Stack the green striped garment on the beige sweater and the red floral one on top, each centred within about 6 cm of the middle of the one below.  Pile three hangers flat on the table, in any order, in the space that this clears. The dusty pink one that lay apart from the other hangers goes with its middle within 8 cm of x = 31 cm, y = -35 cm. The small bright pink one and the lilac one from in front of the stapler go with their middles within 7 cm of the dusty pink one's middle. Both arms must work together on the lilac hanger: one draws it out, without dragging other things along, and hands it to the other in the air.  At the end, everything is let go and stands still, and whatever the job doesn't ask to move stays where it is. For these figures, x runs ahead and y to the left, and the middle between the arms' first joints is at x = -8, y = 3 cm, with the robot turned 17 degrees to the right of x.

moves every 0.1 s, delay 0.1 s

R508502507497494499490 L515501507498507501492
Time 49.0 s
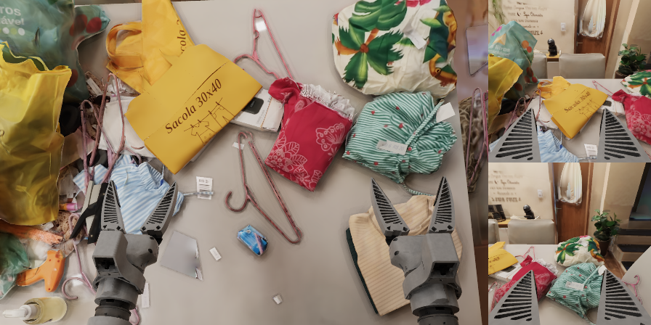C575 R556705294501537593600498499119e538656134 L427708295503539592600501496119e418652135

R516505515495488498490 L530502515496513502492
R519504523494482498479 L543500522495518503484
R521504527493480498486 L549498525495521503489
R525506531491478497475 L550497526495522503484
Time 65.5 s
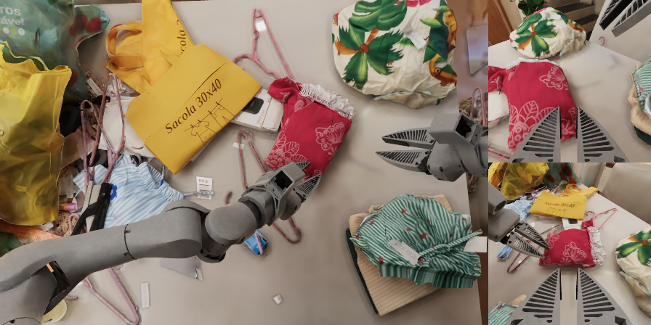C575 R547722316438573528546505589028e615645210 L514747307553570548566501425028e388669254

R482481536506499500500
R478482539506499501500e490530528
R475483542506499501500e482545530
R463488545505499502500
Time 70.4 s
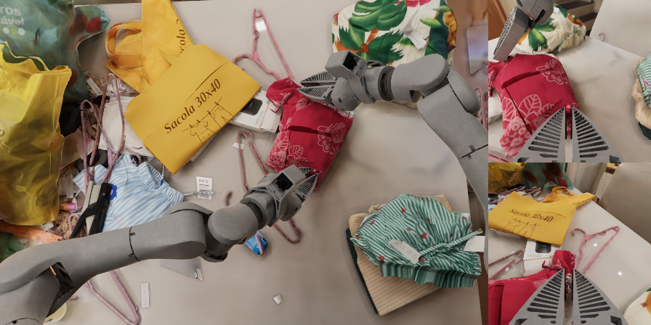C575 R509744360436571531543500590011e581678250 L515752307553570547565501424009e389670254

hold
hold
hold
hold
R503489504500500500504 L502489505500500500504
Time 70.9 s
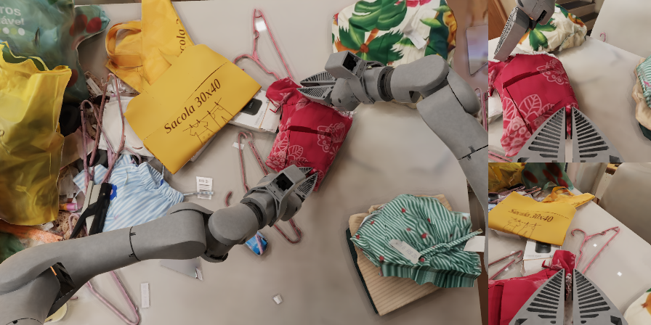C575 R509744360436571531543499590011e581678251 L514752307553571547566501425009e389670254

R505478507 L504477510
R507464512 L507463515
R507455514 L508456516
R506445510500502501500 L506446511502503500500
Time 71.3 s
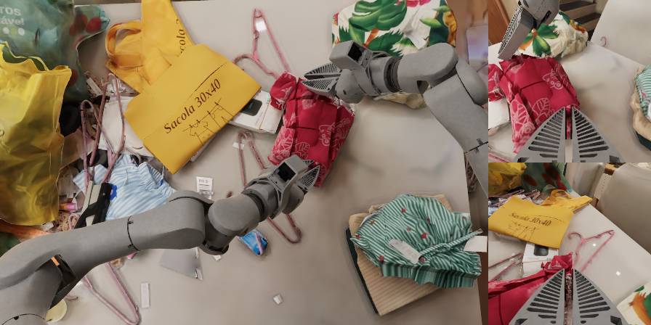C575 R513734363437571531543499590011e583674253 L516741312552571547567501425008e389667258

R504438505500504501500 L503440505502505500500e498485511
R515446488500507501500 L506447492502508500500e497487509
R525457474500510501500 L512459477501511500500
R530481466499510499500 L514474473500511500500
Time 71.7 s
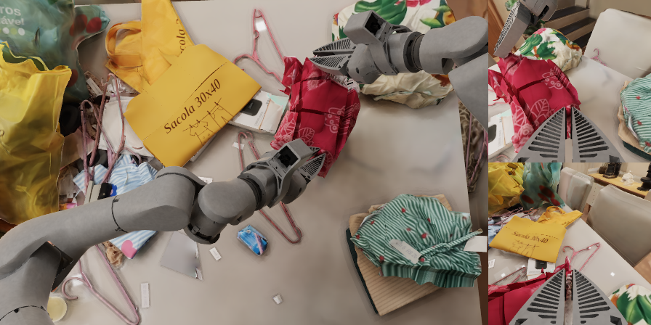C575 R519710362439569539552498585010e589670251 L518722308557571542559501419008e389662262

R527497465498508499500 L513482479501509500500
R524501466497507500500e515508467 L513488478501509500500
R515504474497504500500e509506477 L510492483501507500500
R513504473497504500500 L509493482500506500500
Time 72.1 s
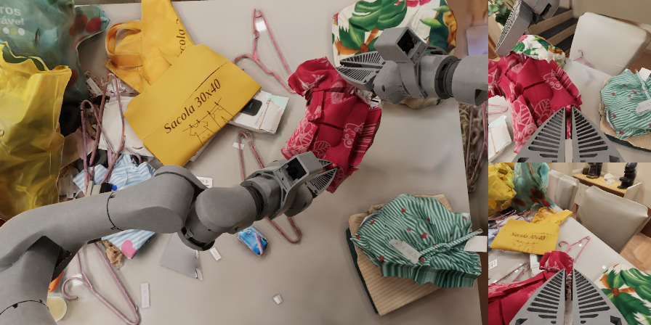C575 R528707353444570545560497580010e597671240 L522717301560571537551502414008e390660264

R518497472499506501500 L511491478500507500500
R522499468499508500500 L513490476500509499500e502488510
R514506473497505500500 L510493482500507499500e500486509
R513505473497504500500e510498476 L508491487501505500500
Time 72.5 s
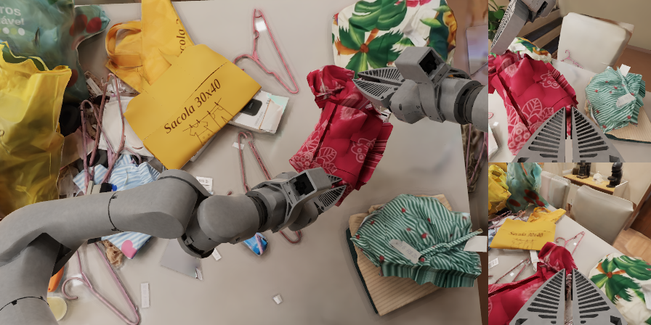C575 R537705343449570550568497573010e600672229 L526715291564571529541500409008e391658267

R518497473498506501500e511497471 L510489483501506500500
R524499469498507500500 L513489476501509500500
R514505474497505500500 L510493482501507500500
R512505474497505501500 L510493481500506500500e504488510
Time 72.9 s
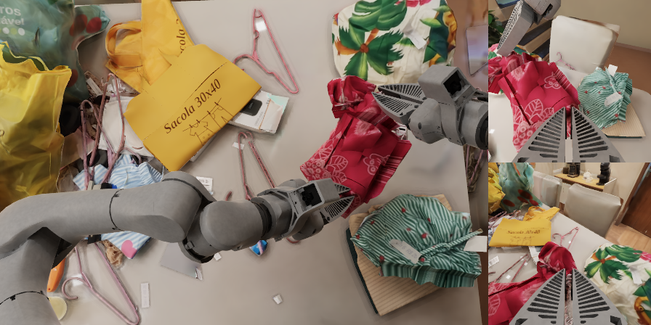C575 R546703334454570554574497567010e603672218 L529712286566571525534502406008e393655270

R517498472499506501500e505499469 L512492477500507500500e505486512
R520499468499507501500e506497463 L513488479501508499500
R511505473497504501500 L510491485501506499500
R512505474497504501500 L510494482500506500500
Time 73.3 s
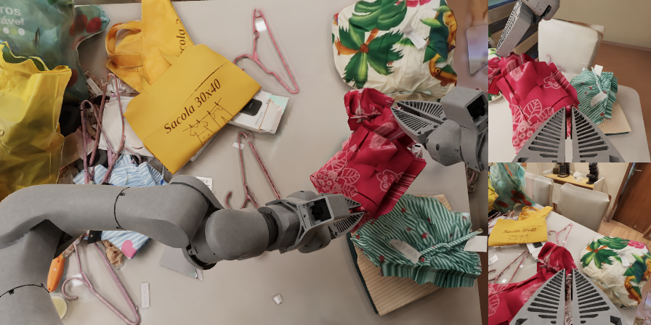C575 R553700325458570558580498560010e604672207 L533709278568570519525502403008e396652274

R518499472499506501500 L512495478500507500500e510490511
R520501468498507501500e501496461 L513494475500508500500e511489513
R513504475498504501500e504491469 L510492485501505499500
R512505475498504500500 L511493483500505499500
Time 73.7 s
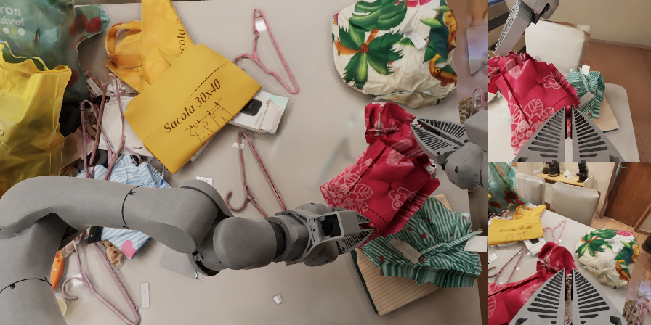C575 R561699316463570561585498553010e603672195 L537708270569571513517502401008e400650277

R516501472499505501500 L513496478500507500500
R520502468499506501500e496492456 L514496475500508500500e516492512
R514504476498505501500e500487464 L510497483500505500500e511489510
R511505474498504501500 L511496485500505499500
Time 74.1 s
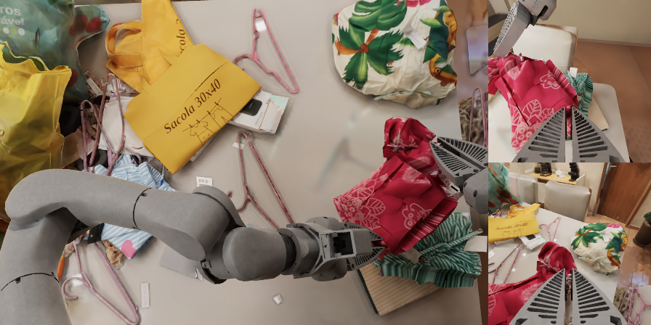C575 R569698306468570564588498547010e601669182 L541707262570571507509502400008e405649280

R516503471499505501500 L513497481500506500500
R520503468499506501500 L515498477500507500500
R514503477499504501500e493483463 L510498483500505500500
R514503477499505501500e492479460 L510499483500505500500
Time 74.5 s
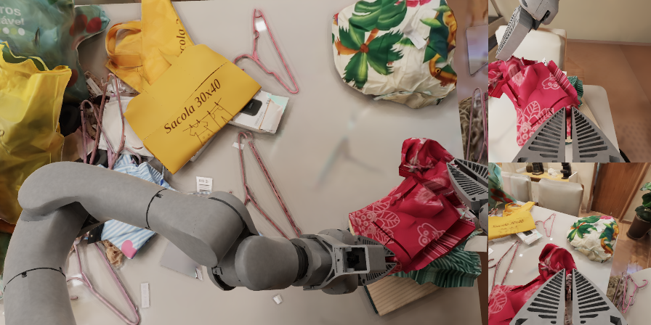C575 R576698297473570566591498541010e597666168 L546706254571570502501501400008e411648283

R516503471499505501500 L512500480501505500500e518492509
R520503467499506501500 L514500477501506500500e521491510
R515503477499505501500 L512496487501504499500
R515502477499505501500 L512497486500505499500
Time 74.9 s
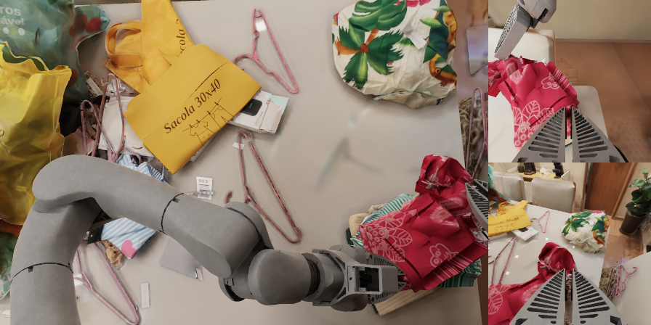C575 R582698287476571567594498535010e592660155 L549707247571571498495502400008e416646285

R518500474500505501500e476483466 L513499480500506500500
R522501469500507501500e470481462 L514499477500507500500
R516502476499505500500 L510499483500505500500
R516502477500505500500 L510501484500505500500e517494504
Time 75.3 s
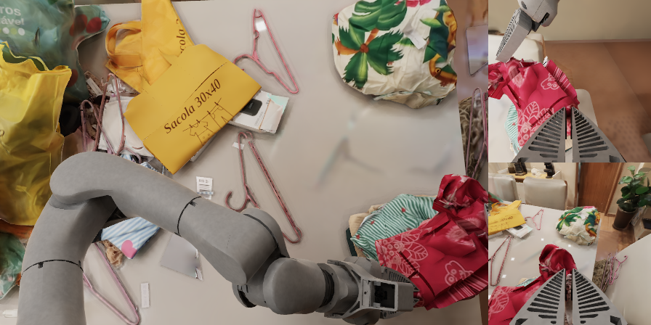C575 R589698278481571568596499528010e583655144 L554706240571570492488501401008e423646286

R519502474500506500500 L512503481500506501500e521494504
R522503471500507501500 L514501480501506500500
R512514485500504501500 L508512490501504500500
R505524498 L502524499
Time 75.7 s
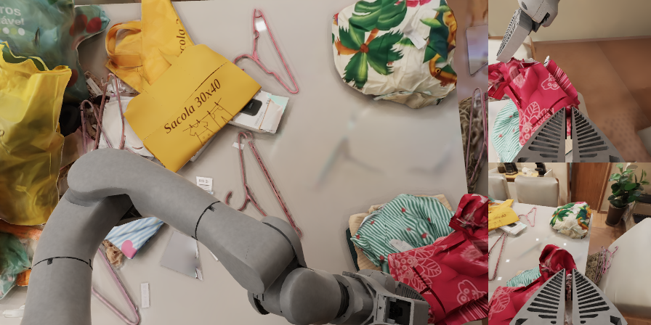C575 R595700268486571569598499522009e573652137 L558707233570570488481502402008e429646287

R499524508 L497526507
R498520512 L495523512
R495516515 L494520515
R495514516 L495518515
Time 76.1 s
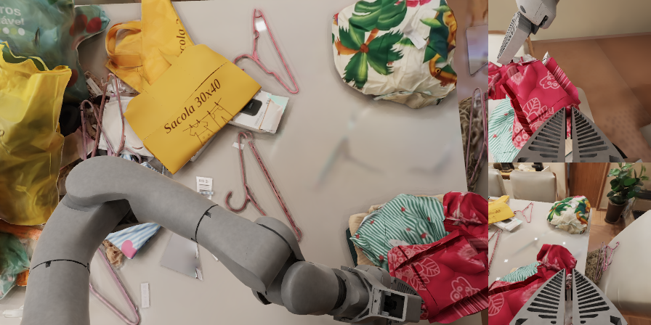C575 R595710271486571569598499521009e571655138 L557717236570571487479502402008e426650285

R497508510 L496511510
R497507508500500501504 L497509510
R497509509 L497509510
R497509509 L497509511
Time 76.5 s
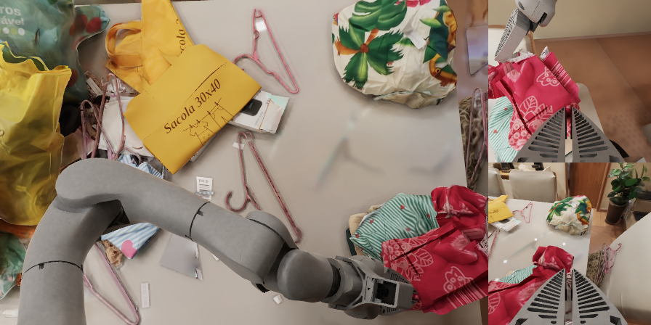C575 R594713276486570570598499521009e573658140 L556721240570571486479502402008e423650285

R498505506 L498505508
R498504504 L498505508
R498505504 L498505508
R497506504 L497506509
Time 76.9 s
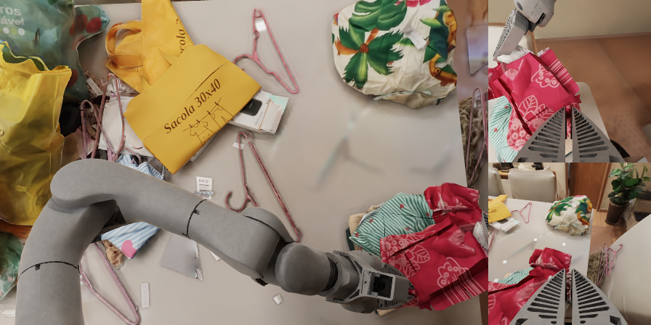C575 R594715278486570570598498521009e575660142 L556722241570570486479501402008e421650284

R497506504 L497506508
R497506503 L497506508
R498506503 L498506508
R498505502 L498505508
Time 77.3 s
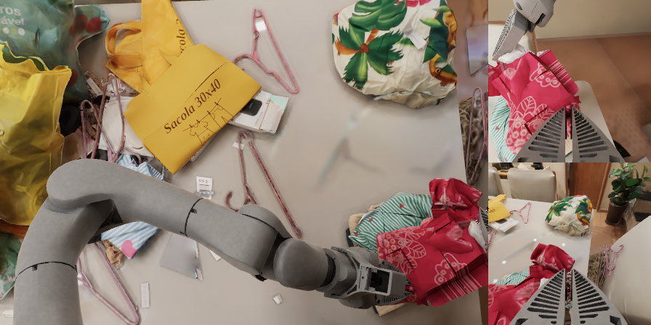C575 R594716280486570570598498521009e575661143 L555724243570570486479501402008e420650284

R498504500 L499503506
R498503499 L499501505
R498502499 L500501505
R497502499 L500501505
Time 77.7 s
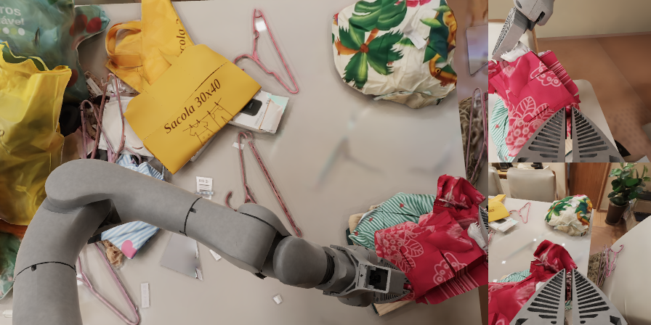C575 R594716280487570570598498521009e576661143 L555725243569571486479501402008e420649284

R497503499 L500501504
R497502499 L500500503
R497502499 L500500504
R497502499 L500500503
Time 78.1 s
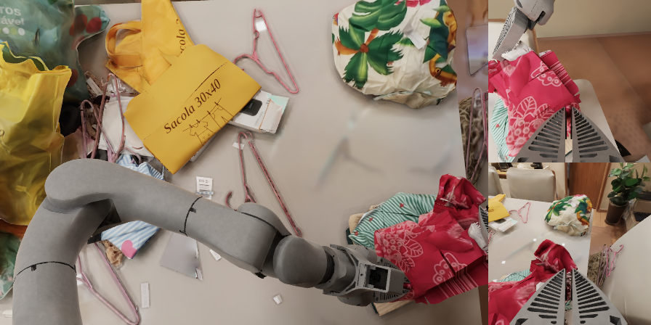C575 R594716280487570570598498521009e576661143 L555725244569571486479501402008e420649284

R497502499 L500500502
R497502499
R497502498
R497502498
R497502499
R497502499
R497502498
R497502498
R497502499499500501518 L501500501500500499518
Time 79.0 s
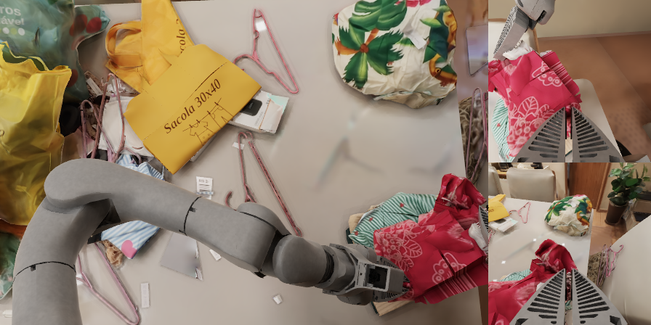C575 R594716280487570570598498521009e576661143 L555725244569571487480501402008e419649284

R497502499499500501518 L501500501500500499518
R497502498499500501514 L500499501500500500513
R496502498500500501505
R496502499
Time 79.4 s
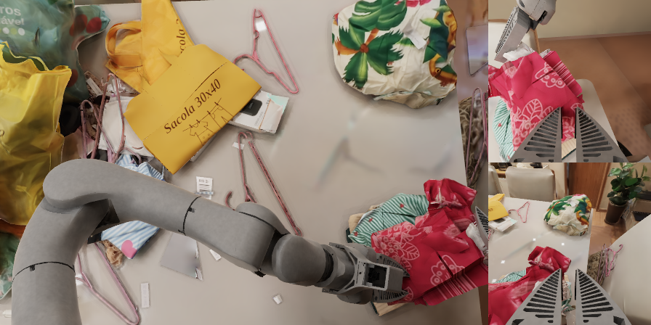C575 R594717280487570570598498520024e576661144 L555725245570570487480502402024e419649284

R496502499
R496501499
R497501499
R497501498
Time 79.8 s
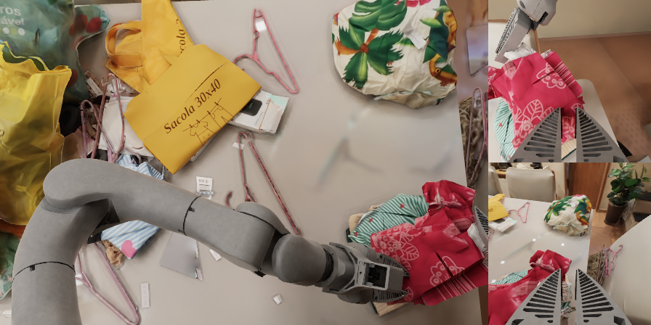C575 R594717280487570570598497520024e576662144 L555725245570571487480502402025e418648284

R501486504499500501506 L491487504500499500505
R505470509499500501506 L482473509500499500505
R495465526499493500508 L468469519500496500507
R483470539499487500506 L458473526500493500505
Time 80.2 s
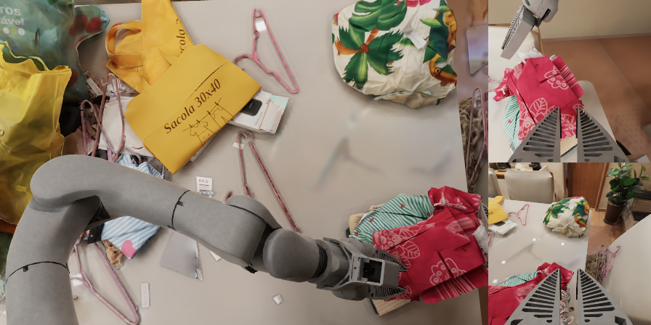C575 R595709283485572568597499523031e585661151 L549716249570570488482501402030e411644283

R472484547499481499500 L451485533500488501500
R465496549499479498500 L449495536500485501500e442495468
R462502549499478498500 L450499536500483500500e443498461
R464500551499478498500 L447505531498483501500
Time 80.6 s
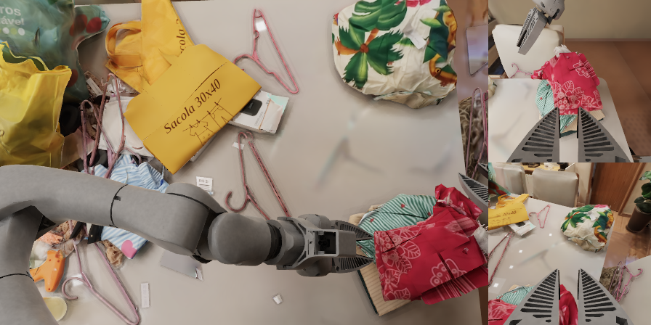C575 R581707301468574559588500548033e603658172 L531711265571570503501503400032e390638274

R462502548499480497500 L449502532498483500500
R460502547499482496500 L450501535499483500500
R456504539498485497500 L449501533499483500500
R456504535498489497500 L449501533499482500500
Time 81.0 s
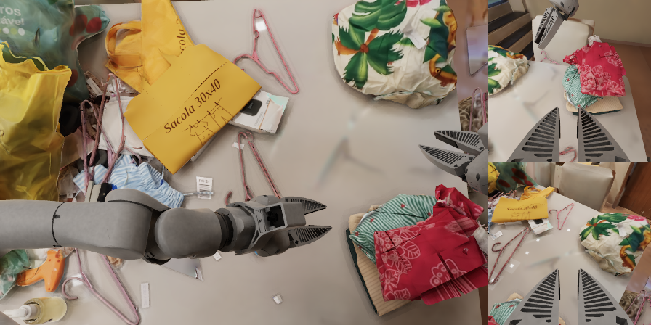C575 R565712317456577546573501568033e613650195 L512711279569570519524502403032e373632258

R465502525499494497500 L454501529499484500500e476481455
R474500518500496497500 L460501524499486500500
R478502510499498498500 L471505509498491500500
R481503508499499498500 L481503504498494500500
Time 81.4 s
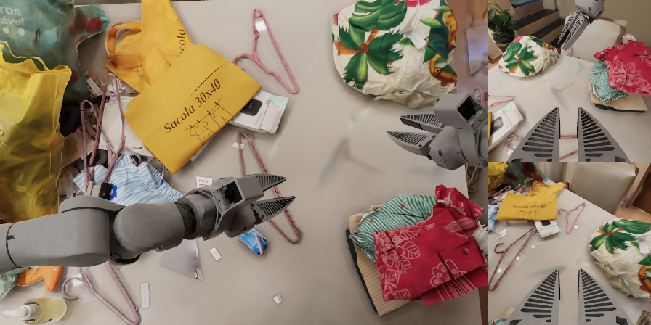C575 R553716322456580540569502573033e616643210 L496711291564570532542502409032e365624244

R481496512500500498500 L486501504499495500500
R479487517502501498500 L487500503499495499500
R475486518503502498500 L487500502500495499500
R472488517503503498500e488531532 L487501501499496500500
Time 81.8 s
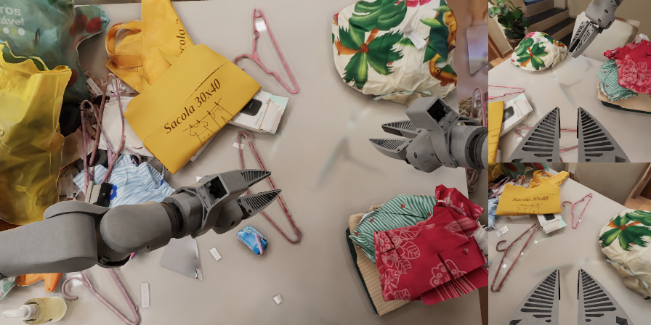C575 R546722321459584536570504571033e614647219 L490709295561570537549504413032e363621238

R467490515502503497500e479548537 L487506496498496499500
R459496508500503498500 L484512492497495499500
R462497506500503499500 L481518486494494498500e498515461
R466501503499503500500 L477519485494493499500e496522458
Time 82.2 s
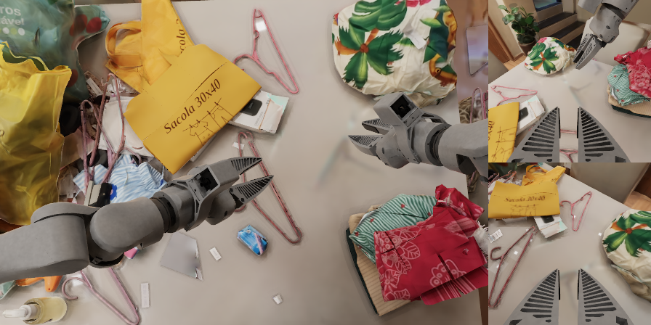C575 R536723324465586537574501568033e608659230 L487706299559569542553507415032e363623232

R469505500498503499500e481514525 L466519487494489499500e494546445
R472506501498504499500e486504523 L455519489494486499500e495560434
R474502507499505498500 L436521488493479499500e499565412
R471503506499505498500 L421523485493475499500e505555400
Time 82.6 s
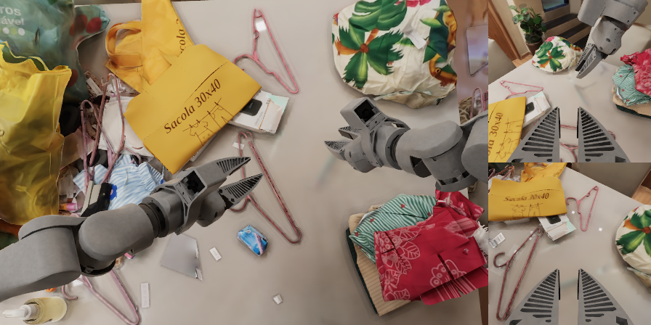C575 R523729322470589535577502563033e599667240 L477706301555568549562506422032e362635214

R467504505499505499500e485498525 L420525476493474499500e513537394
R466505504498505499500e486496525 L430525467493477498500e520516401
R471502507499505498500 L443520466495480498500
R473501508499504499500 L447514470496481498500
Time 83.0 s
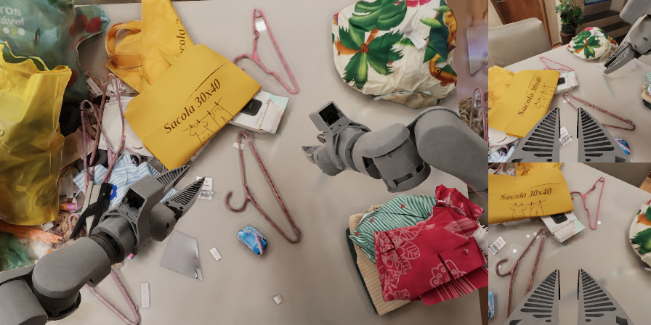C575 R512734321475591533581501559033e594666249 L446712296536570562584504446032e367645180

R473503503499504499500e496476526 L448510474497481498500
R475502505499505499500e500465530 L447509477498481498500e532474440
R475495513501506499500 L455507480499484498500e527472454
R471496513500505498500 L462506482499487499500
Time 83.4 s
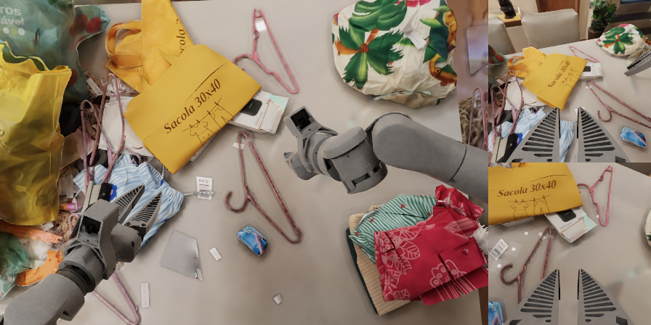C575 R502739319479593530584501554033e589659260 L424715289521570568595502469032e377641157

R462504509499506497500e471461544 L481503489499493499500
R454506511499507497500 L496501496
R456512511500506498500 L504499500
R464522507499505499500e460498520 L504499500e496490501
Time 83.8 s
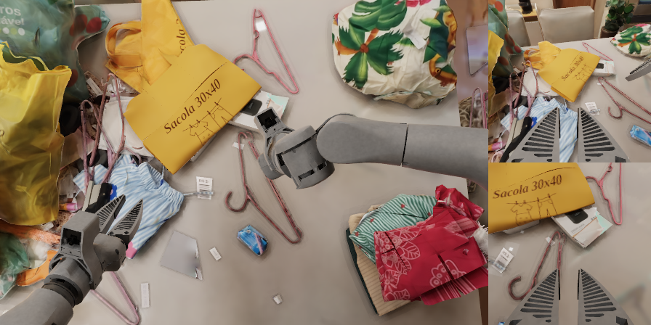C575 R489745319485595527588500548033e581650272 L419716287517571569597502475032e381637151

R480530501498503499500 L503499500e495488502
R488529502 L503500499
R496519502
R498507500e497497502
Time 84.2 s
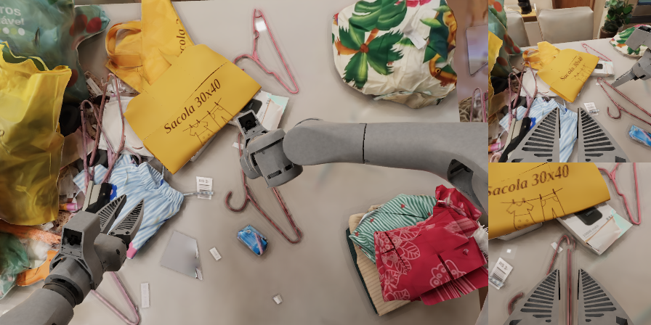C575 R482756320487596526589499545033e571651277 L419715287517571569597501475032e380635151

R499500502e499493503
R498497504
R499498502
hold
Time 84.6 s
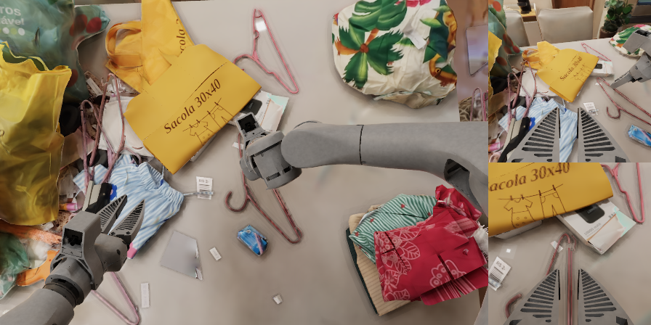C575 R482757320488596526589499545033e570651277 L420716286517571569597501474032e380634151

hold
hold
hold
hold
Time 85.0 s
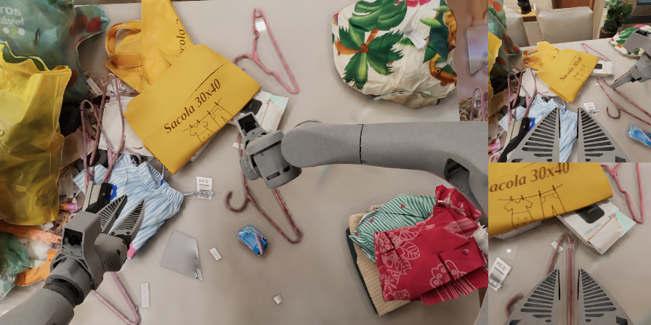C575 R482757320487596526589499545033e570651277 L420715287517571569597501474032e380634151

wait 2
R500502500
R500505500
R500506499
R499506499e496485507
R499507500e495482509
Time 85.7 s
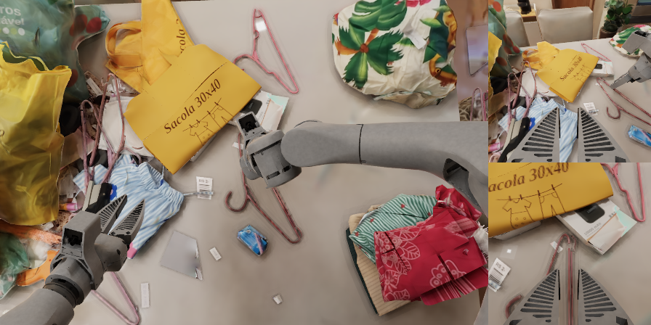C575 R482760318488596525589500545033e570650278 L420715287517571569597501474032e380634151

R497499507
R497501504
R499506500500499500500
R499506500e495489505
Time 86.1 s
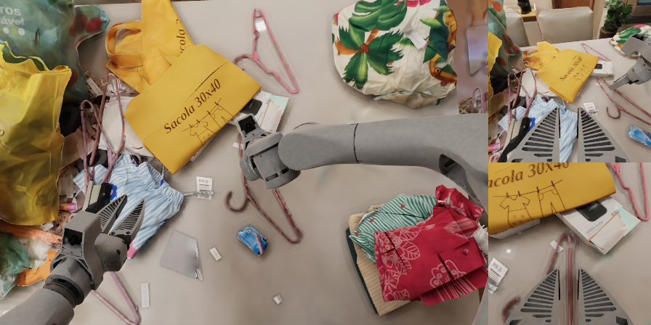C575 R481760320487596526590500545033e568646280 L420715287517571569597501474032e380634151

R501505500e495485506
R498497505
R498498503
hold
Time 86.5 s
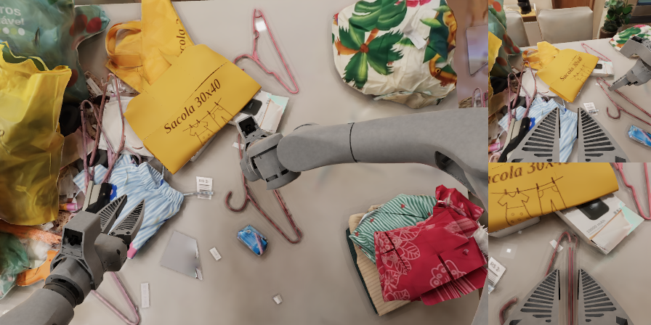C575 R481761320487596526589500545033e567643281 L420715287517571569597501474032e380634151

R500502499e495490504
R500502500e495487505
R498498504
R498499503
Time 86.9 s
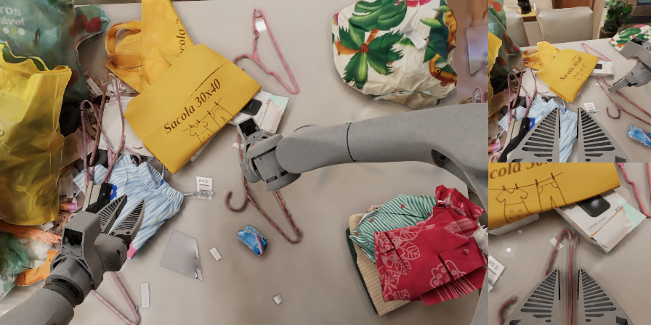C575 R481762320487596526589500545033e566640282 L420715287517571569597501474032e380634151

hold
R500501500e496491503
R500502499e495490504
R498499503
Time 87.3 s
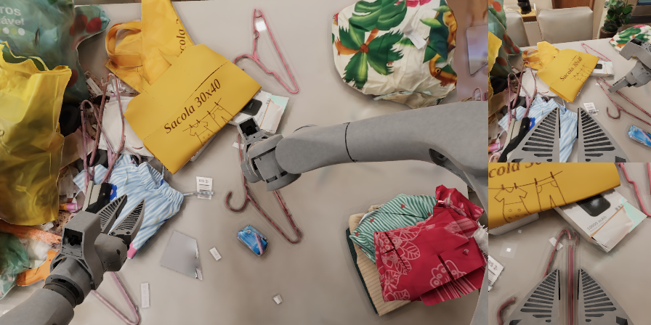C575 R481763320487596526589500545033e566639283 L420715287517571569597501474032e380634151

hold
R501502499
R500503498
R500503499e494491503
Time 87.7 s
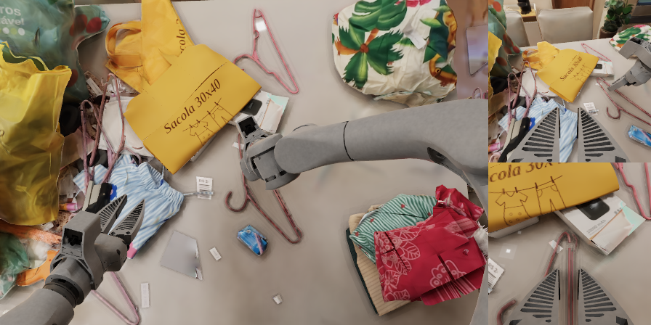C575 R481763321487596526589500545033e565638283 L420715287517571569597501474032e380634151

R501503499e494490504
R500500500
hold
R501499500
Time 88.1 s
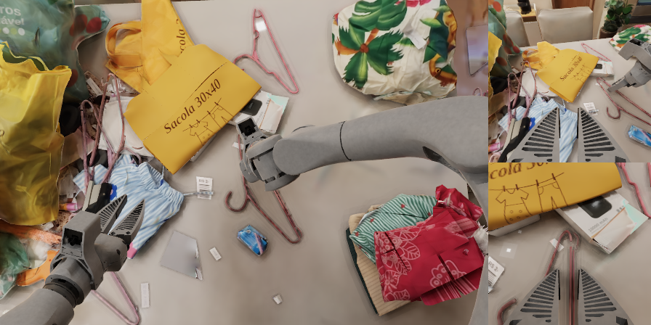C575 R481763320487596526589500545033e564636284 L420715287517571569597501474032e380634151

hold
R501500499500500500467
R502500499500500500467
R502501499500500500485
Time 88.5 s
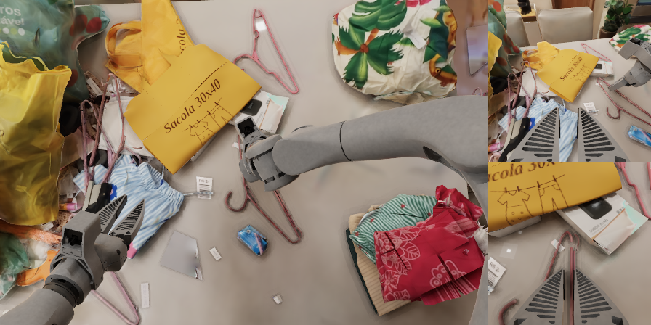C575 R481763320487596526589500546003e564636284 L420715287517571569597501474032e380634151

hold
hold
hold
R501484500
R501468500
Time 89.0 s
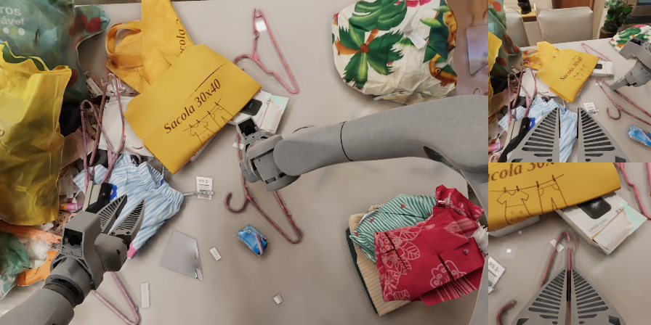C575 R481761319487596526589500545003e565633284 L420715287517571569597501474032e380634151

R508460508500490500498
R515462513500481500497
R523473518501477499497
R524483519502476499497
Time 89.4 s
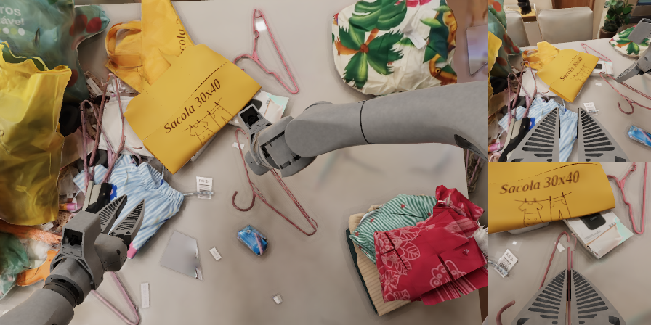C575 R485748322481596521577501563004e570623283 L420715287517571569597501474032e380634151

R527489519501476499497
R528490518501476499497
R532493518501477499497e517495493
R533495517501478499497e518499492
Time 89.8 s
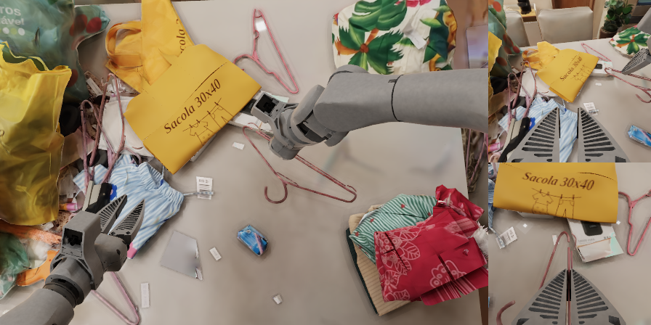C575 R495745327475596514550500587004e576617281 L420715287517571569597501474032e380634151

R537500515500479499497
R540503514500478499497
R543504517501477500497
R546506517501476501497
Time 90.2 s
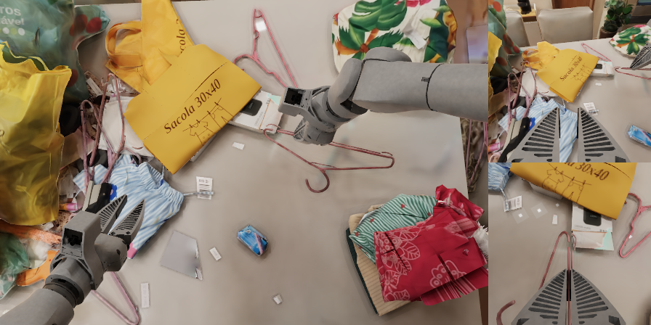C575 R508747330473596506523501597004e582616278 L420715287517571569597501474032e380634151

R548508516501476501497e517514490
R547510516501477501497e514521491
R535521509500484500497
R523529505500491500497
